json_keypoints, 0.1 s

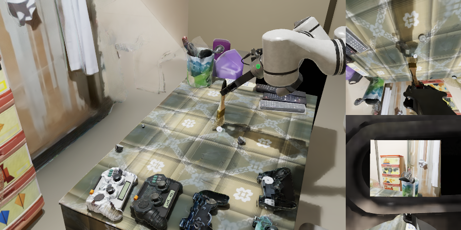R 433 -318 145, 92 27 -27, 28 -96 0, 66. L 425 51 154, 67 -19 -72, 23 97 -4, 19. Camera 146 961 634, 39 -76 -52, -89 -46 0
{"right": {"points": [321.7, -350.1, 178.2, 420.8, -277.1, 145.1, 444.5, -359.4, 145.5]}, "left": {"points": [344.1, 74.0, 239.9, 429.0, 69.7, 153.1, 420.0, 31.9, 154.8]}}

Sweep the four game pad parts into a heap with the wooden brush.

{"left": {"points": [320.2, 85.0, 246.7, 397.5, 73.2, 155.1, 393.0, 53.8, 155.9]}}
